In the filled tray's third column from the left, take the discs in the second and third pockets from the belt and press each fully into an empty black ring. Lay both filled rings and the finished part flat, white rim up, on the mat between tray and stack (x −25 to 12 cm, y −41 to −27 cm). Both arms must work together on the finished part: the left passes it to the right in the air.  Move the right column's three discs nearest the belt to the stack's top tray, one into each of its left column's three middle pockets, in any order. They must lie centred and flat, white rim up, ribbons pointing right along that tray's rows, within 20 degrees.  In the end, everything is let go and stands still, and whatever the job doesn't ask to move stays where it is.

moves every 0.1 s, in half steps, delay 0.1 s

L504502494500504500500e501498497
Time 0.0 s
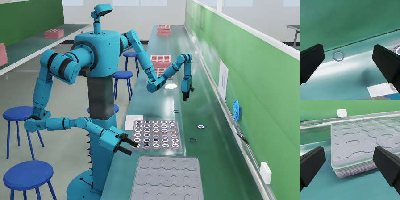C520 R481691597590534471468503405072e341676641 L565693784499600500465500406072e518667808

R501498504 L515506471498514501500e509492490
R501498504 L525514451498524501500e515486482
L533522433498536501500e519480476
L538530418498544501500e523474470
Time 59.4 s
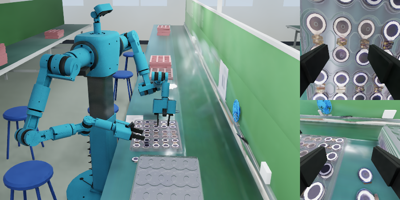C520 R491693639593533512513499401068e359670586 L520709704494598480400493496059e507670783

L454532519499504492500e428544511
L467520514501504496500e445530507
L476512511e467516503
L491504503e489506504
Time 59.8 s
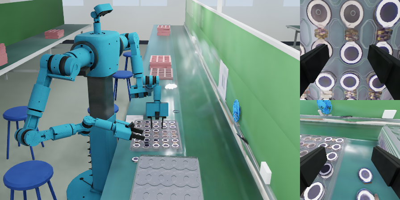C520 R491693639593533512513500401068e359670586 L511715708499598480400499500059e494678785

hold
hold
hold
hold
L500502500499500498488
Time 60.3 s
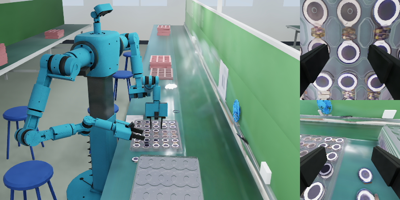C520 R491693639593533512513500401068e359670586 L511715708499598480400499500059e492679785

L501504502499500498488
L499504503500500500495
L500504500
L501504502
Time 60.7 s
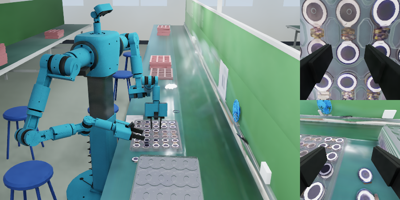C520 R491693639593533512513500401068e359670586 L510715708499598480400499500048e492679785

L501506502
L501506502
L501504502
L501504502
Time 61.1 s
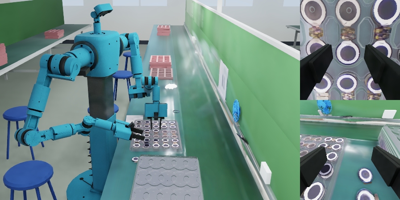C520 R491693639593533512513500401068e359670586 L510716708499598479400499500048e492679786

L499506503
L499506503
hold
hold
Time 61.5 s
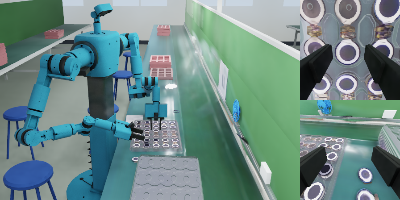C520 R491693639593533512513500401068e359670586 L510717709499598479400499500048e492679786

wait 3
L503500501
L503502501
L501502502
hold
L501502502
L501504502
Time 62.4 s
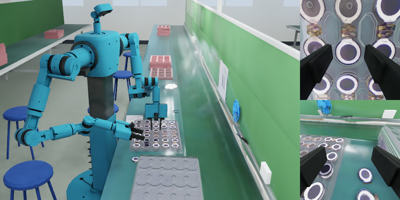C520 R491693639593533512513500401068e359670586 L510718709499598479400499500048e492680787

L501504502
L501504504
L501504504
L501504502e489504498
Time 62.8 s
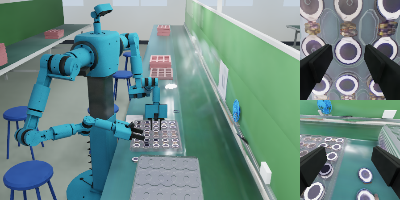C520 R491693639593533512513500401068e359670586 L510719710499598479400499501048e491680788

L501502502e489504498
hold
L501502502
L501504504
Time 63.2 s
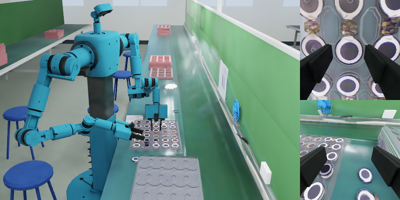C520 R491693639593533512513500401068e359670586 L511719710499598479400500501048e490681788

hold
L498504501
L500504500
L501504502
L501504502
L500502500
L501500497
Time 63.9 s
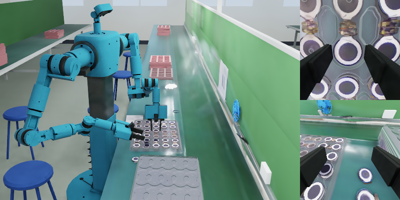C520 R491693639593533512513500401068e359670586 L510720710499598479400499501048e490681788

L501498496
L501498496
L501500496
L501500496
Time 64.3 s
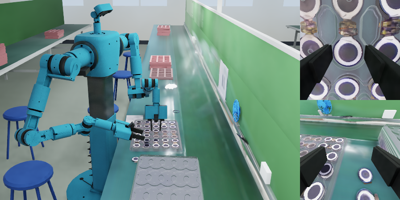C520 R491693639593533512513500401068e359670586 L510720710499598479400499501048e490681788

hold
hold
hold
hold
L500500500500500500491
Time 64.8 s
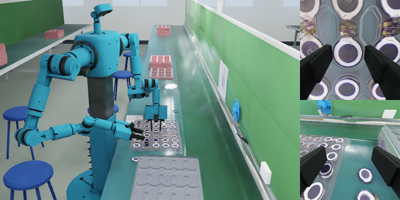C520 R491693639593533512513500401068e359670586 L510720709499598479400499501048e490681788

L500500500500500500491
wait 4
L499500504
L497500510
L498490501
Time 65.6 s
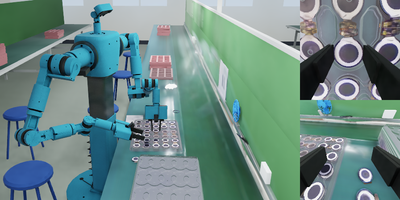C520 R491693639593533512513500401068e359670586 L510720710499598479400499501042e490681788

L499480492
L500468494
L504456499
L504474499
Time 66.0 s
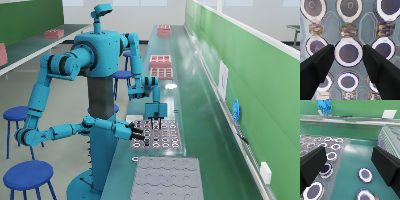C520 R491693639593533512513500401068e359670586 L511716710500598480400500501042e491680786

L501494497
hold
hold
L505498502e500500500
L518498508e501500504
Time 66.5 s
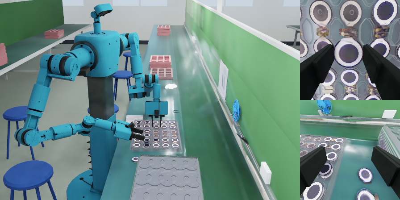C520 R491693639593533512513500401068e359670586 L512713710500598480400500501042e492679785

L534496517500498500500e502502506
L551496528497496499500e502502510
L566496540e500504513
L575496554499494498500e502502512
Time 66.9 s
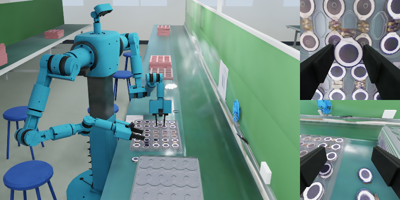C520 R491693639593533512513500401068e359670586 L519712714500598478400500500042e492679786

L583496564499492498500e503502514
L586496577500494500500e503502514
L581498590500492500500e501502515
L580500603499490498500e498504518
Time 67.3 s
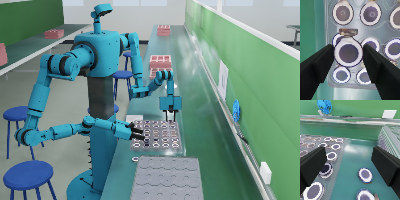C520 R491693639593533512513500401068e359670586 L539711732502598478400501495042e492680789

L573502612499492498500e498504518
L561504620500492500500e497502516
L551506628500490500500e497502514
L538508629502490499500e495502515
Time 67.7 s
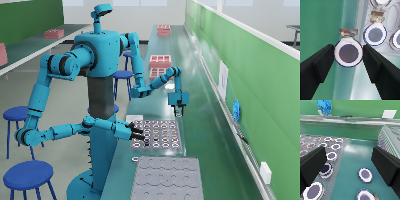C520 R491693639593533512513500401068e359670586 L552712755504598478400502490042e491680792

L522510626503492501500e494502513
L508510623501492502500e493502511
L497510616498492501500e493502509
L489512604499492503500e492502507
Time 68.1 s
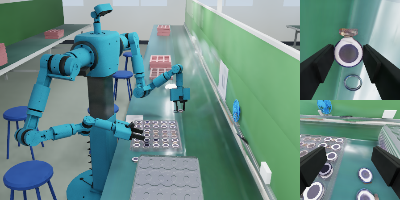C520 R491693639593533512513500401068e359670586 L556714782505598480401501485042e490681795

L483512593501492502500e496500506
L479510582501494502500e493502505
L476508568499494503500e495500504
L481506552e496500501
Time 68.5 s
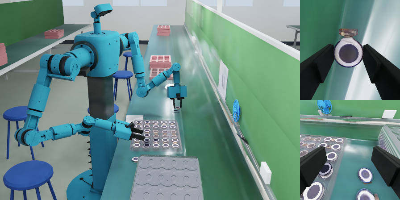C520 R491693639593533512513500401068e359670586 L552716802504598480402500480042e489681796

L483506536e498500501
L490502521e498500501
L496500508e500500500
hold
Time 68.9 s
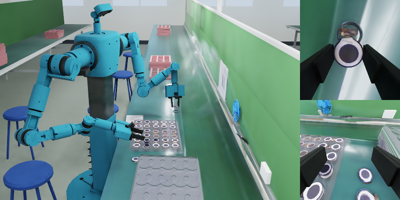C520 R491693639593533512513500401068e359670586 L549717809504598479402500479042e488681796

hold
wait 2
L506504487e501498491
L517508466e503494480
L519506463e505494479
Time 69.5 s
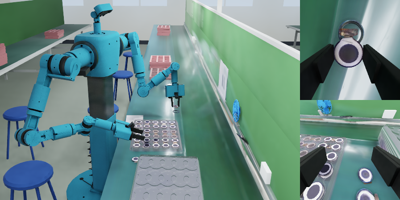C520 R491693639593533512513500401068e359670586 L550718808505598480402500479042e488681796

L508502482e502496489
L501500496
hold
hold
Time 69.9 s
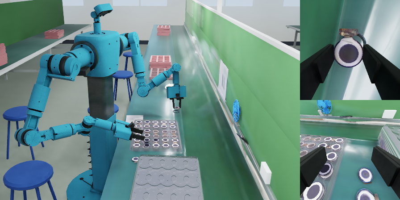C520 R491693639593533512513500401068e359670586 L552718804504598480402500479042e488680793

hold
L499502498
L499502496
L497502497
L497502497
L498502494
L498502494
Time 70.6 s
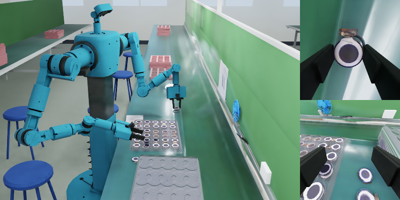C520 R491693639593533512513500401068e359670586 L551718803504598480402500479042e488680793

L497502497e495506515
L497502497e494508517
L497502499
L497502497
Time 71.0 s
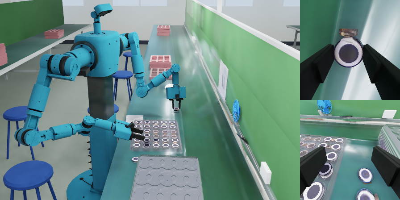C520 R491693639593533512513500401068e359670586 L551719802504598480402500479042e487681794

L497502497
L497502497
L497502497
L497502497e495506515
